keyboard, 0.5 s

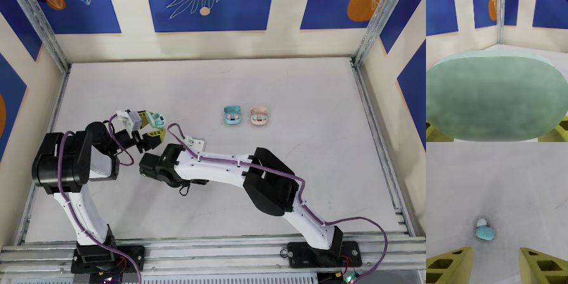R -53 896 432, 29 81 51, 95 -19 -25, 37. L -181 821 547, 87 1 50, 50 -2 -87, 58. Camera 959, -1 86 51, 100 2 0

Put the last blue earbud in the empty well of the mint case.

R> a4 f21 w6 i4 e6 j4 L> x11
